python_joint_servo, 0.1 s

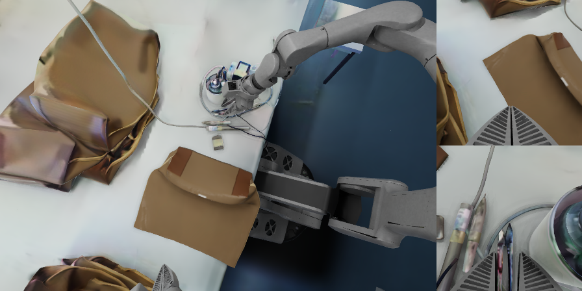R joints -20 -60 -73 -97 92 -59 -17, 605 -226 18, 39 19 -90, 45 -90 1, 32. L joints -29 64 105 -81 -60 71 -48, 599 356 244, 27 -26 -93, -51 -85 9, 0. Camera 523 123 942, 7 -20 -98, -95 -31 0
right.servo_j([-0.351, -1.044, -1.276, -1.685, 1.598, -1.028, -0.295])
right.gripper.move(0.032)
left.servo_j([-0.507, 1.117, 1.839, -1.412, -1.041, 1.242, -0.842])
left.gripper.move(0.000)

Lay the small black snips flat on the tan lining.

right.servo_j([-0.348, -1.039, -1.279, -1.676, 1.595, -1.035, -0.288])
right.gripper.move(0.033)
